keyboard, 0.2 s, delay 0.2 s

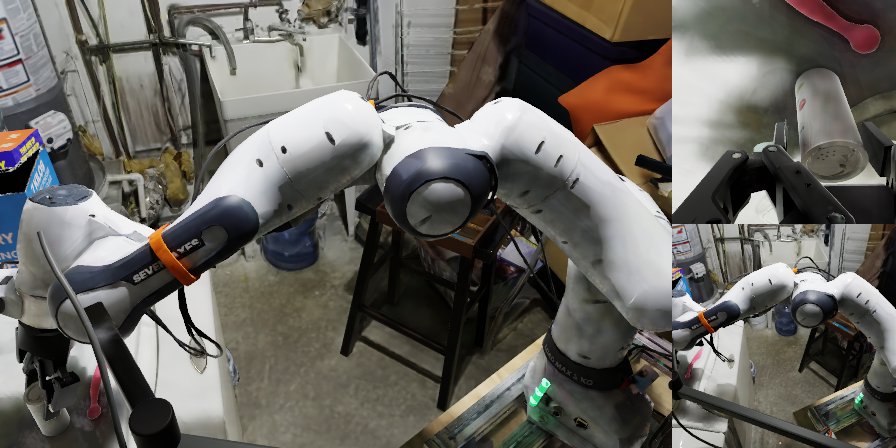R -432 691 456, -29 93 -21, 73 7 -68, 54. Camera 756, 0 62 78, 100 0 0

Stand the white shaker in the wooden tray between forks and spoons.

> x52
